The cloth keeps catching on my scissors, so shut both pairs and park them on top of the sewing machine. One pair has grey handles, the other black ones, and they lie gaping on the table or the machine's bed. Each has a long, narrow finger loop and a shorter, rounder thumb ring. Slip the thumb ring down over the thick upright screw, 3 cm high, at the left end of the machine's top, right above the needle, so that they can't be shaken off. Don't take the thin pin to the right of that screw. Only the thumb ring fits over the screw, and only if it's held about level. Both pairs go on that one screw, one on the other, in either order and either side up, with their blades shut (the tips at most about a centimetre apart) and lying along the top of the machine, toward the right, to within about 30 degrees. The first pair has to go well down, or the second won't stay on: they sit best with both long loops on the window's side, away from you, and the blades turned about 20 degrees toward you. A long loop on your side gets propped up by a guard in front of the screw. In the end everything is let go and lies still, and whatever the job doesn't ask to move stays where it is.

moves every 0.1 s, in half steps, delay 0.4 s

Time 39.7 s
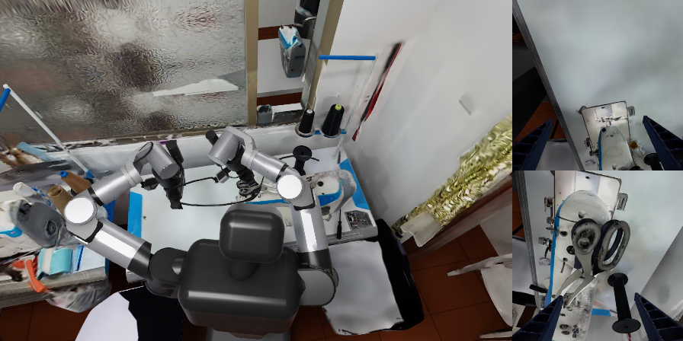C559 R495765401521597509460501592080e527698353 L427768380500600502498498600103e379697332

hold
hold
hold
hold
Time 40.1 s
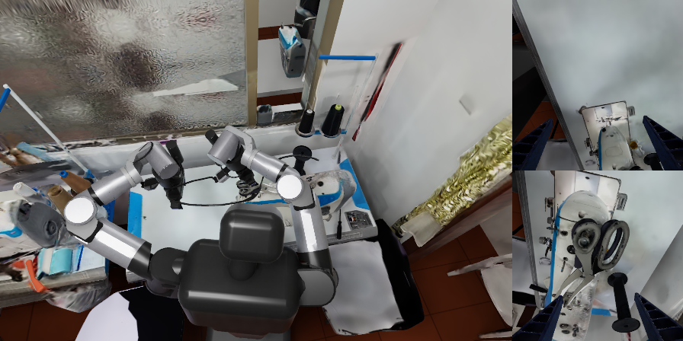C559 R495764401521597509460501592080e526697353 L427768380500600502498498600103e379697332

hold
hold
hold
hold
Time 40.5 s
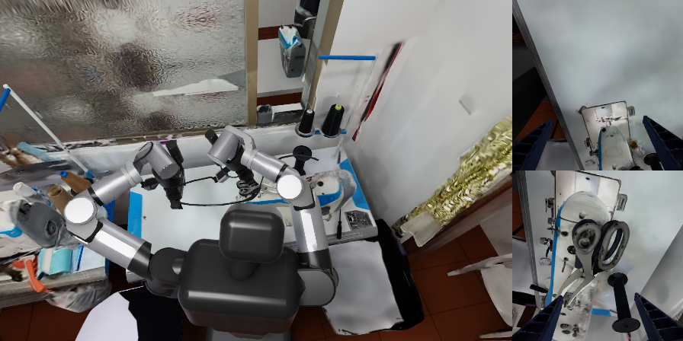C559 R495764401521597509460501592080e526697353 L427768380500600502498498600103e379697332

hold
hold
hold
hold
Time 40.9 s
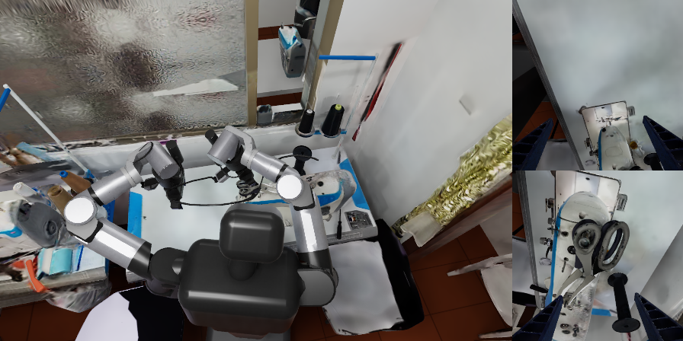C559 R495764401521597509460501592080e526697353 L427768380500600502498498600103e379697332

done
